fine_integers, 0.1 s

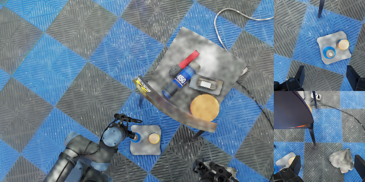R 378 -296 320, 47 -1 -88, -1 -100 1, 87. L 305 127 44, 16 2 -99, 27 -96 3, 70. Camera 319 -59 1617, 13 15 -98, 53 -84 -6
37793,-29639,31998,30384,-146,7613,8715,30510,12677,4412,30968,4340,2574,7015

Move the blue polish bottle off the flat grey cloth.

37793,-29639,31999,30383,-146,7613,8715,30045,10036,-3225,30941,5297,1179,7021
